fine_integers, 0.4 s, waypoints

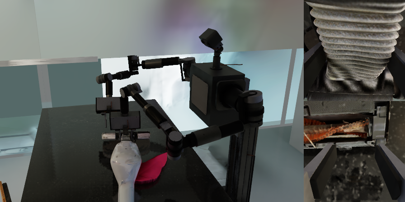R 653 -98 76, 9 58 -81, 99 -17 -1, 34. L 588 64 67, -6 -28 -96, 99 -16 -1, 47. Base. Head 0 40. Camera 821 1524 812, -23 -91 -34, -97 25 0
65272,-9799,7569,-20367,-17112,-6498,3434,58774,6433,6663,22383,19150,-3350,4704,0,0,0,-4,6986

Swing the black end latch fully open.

68098,-7009,7860,-22192,-18857,-3571,3286,58772,6134,6689,22410,19041,-3328,3603,3,16,31,0,6982
